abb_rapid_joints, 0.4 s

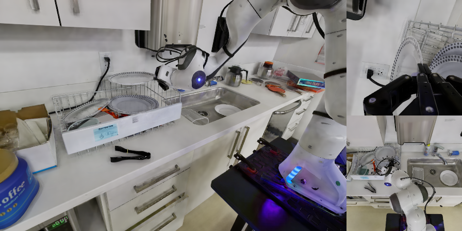R joints 14 23 8 -116 -140 140 45, 714 219 379, 96 -6 -29, -29 -26 -92, 4. Camera -38 701 669, 66 -56 -50, -60 -79 9
MoveAbsJ [14.4,23.2,7.9,-116.1,-140.3,140.0,44.7], vmax, fine, tool0;
g_MoveTo 3.9;

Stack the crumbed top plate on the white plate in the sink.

MoveAbsJ [13.3,20.5,9.2,-118.8,-140.5,139.0,46.1], vmax, fine, tool0;
g_MoveTo 0.0;
